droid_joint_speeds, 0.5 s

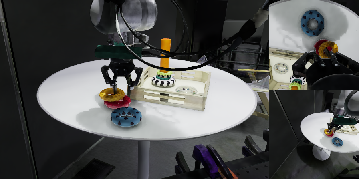R joints 22 33 -4 -117 6 150 42, 562 179 50, -1 0 -100, 47 88 0, 44. Camera -159 380 366, 88 -30 -38, -32 -95 1

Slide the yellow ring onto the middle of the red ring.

[-0.01, 0.08, 0.01, 0.02, 0.01, 0.06, -0.01, 0.50]
